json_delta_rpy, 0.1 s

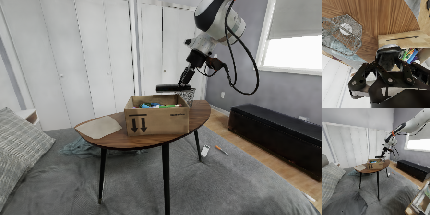R 638 148 142, 29 41 -87, -83 55 -1, 58. Camera 121 552 261, 82 -48 -31, -52 -86 -3

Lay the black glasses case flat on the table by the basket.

{"arm": {"position": {"x": -4.0, "y": -14.1, "z": 0.4}, "rotation": {"roll": 0.0, "pitch": 0.0, "yaw": 0.8}, "grip": 0.19}}
